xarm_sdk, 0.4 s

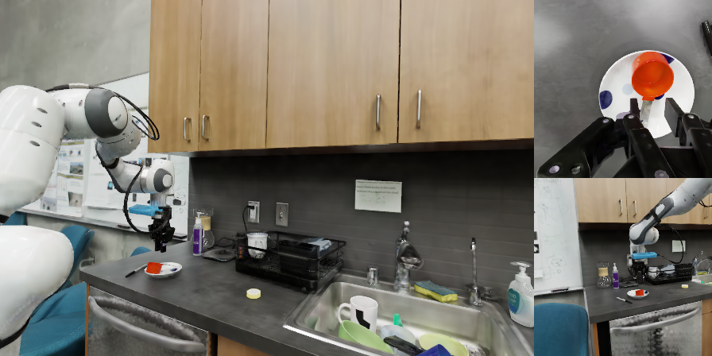R 589 258 234, -2 0 -100, 13 99 0, 29. Camera -162 -544 517, 91 42 0, 42 -91 2
arm.set_servo_cartesian([589.4, 258.1, 234.5, -179.7, -1.2, 172.3])
arm.set_gripper_position(285)

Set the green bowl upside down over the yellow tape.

arm.set_servo_cartesian([570.1, 194.4, 262.5, -180.2, -2.7, 160.6])
arm.set_gripper_position(278)
